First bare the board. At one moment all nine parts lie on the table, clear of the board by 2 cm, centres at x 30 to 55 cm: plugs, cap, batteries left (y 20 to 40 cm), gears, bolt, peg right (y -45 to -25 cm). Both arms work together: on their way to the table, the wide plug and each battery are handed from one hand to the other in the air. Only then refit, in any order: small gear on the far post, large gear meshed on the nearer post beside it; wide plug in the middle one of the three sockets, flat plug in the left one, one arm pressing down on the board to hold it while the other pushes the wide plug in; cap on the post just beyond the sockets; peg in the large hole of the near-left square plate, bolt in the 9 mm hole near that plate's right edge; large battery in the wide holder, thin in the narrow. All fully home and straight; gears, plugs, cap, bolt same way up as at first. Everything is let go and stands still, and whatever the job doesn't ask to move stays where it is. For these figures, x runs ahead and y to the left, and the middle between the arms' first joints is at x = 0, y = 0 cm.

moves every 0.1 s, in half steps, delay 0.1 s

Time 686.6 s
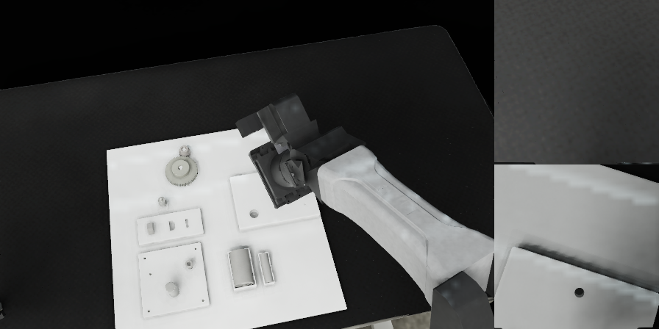C562 R515676326480591537588500548027 L392684282471577557589500546010

R498518500500500500472 L497468505509500506491
R498528500500500500488 L496434509515500512491
R501540494 L496402517525500517491
R505542489495500497500 L505390528529502518491
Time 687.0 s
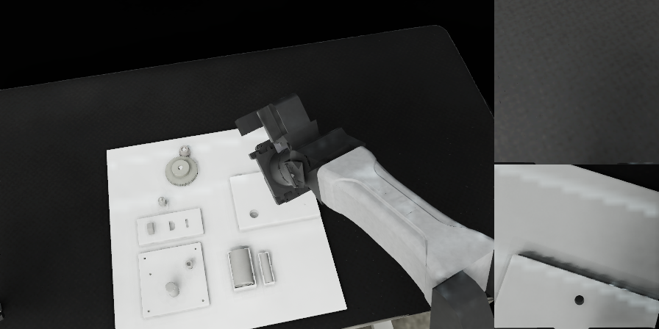C562 R514677328479589539588500548000 L393682282469575559589500546010

R505542489493500496500 L521402532525504515491
R504540491493500496500 L550436538515506506491
R504540491493500496500 L570458543509508498491
R507542489493500496500 L598468552506508491491
